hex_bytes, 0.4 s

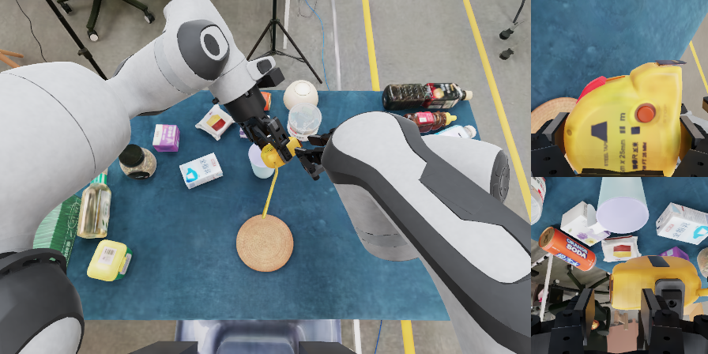R 89 530 281, -51 70 50, -71 -1 -70, 33. L 26 578 287, 50 71 -50, 50 -71 -50, 67. Camera 825, 0 93 38, 100 0 0

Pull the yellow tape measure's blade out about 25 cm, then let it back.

7F87EE8858008008009D88077FB806800800800AE9
